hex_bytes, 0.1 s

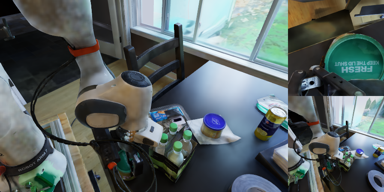R -70 558 287, -14 99 -8, -45 1 89, 89. Camera 593, -2 66 75, 100 2 0

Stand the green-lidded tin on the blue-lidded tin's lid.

7F97FF8017F680180E748
